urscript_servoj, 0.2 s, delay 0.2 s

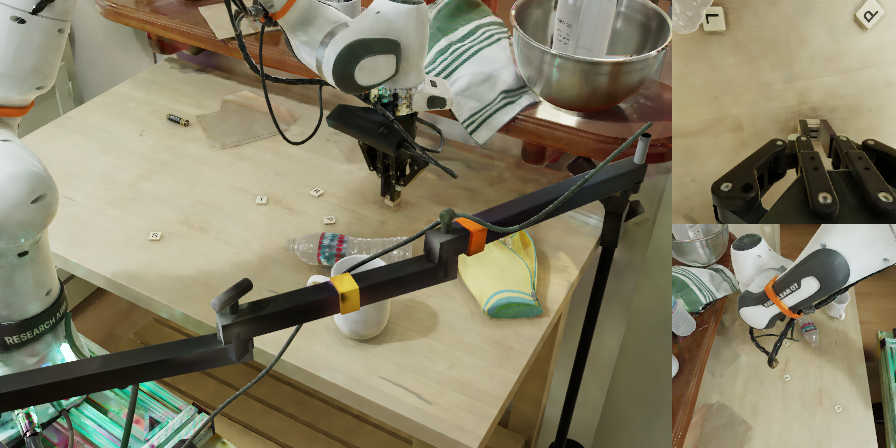R joints -11 29 -8 -112 6 141 -17, 588 -191 30, 0 0 -100, 9 100 0, 17. Camera -375 -796 811, 64 48 -60, 60 -80 0
servoj([-0.1853, 0.5006, -0.1349, -1.9536, 0.1069, 2.4616, -0.3043])
rq_move(206)

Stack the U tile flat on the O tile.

servoj([-0.1872, 0.4962, -0.1345, -1.9543, 0.1044, 2.4576, -0.3032])
rq_move(255)
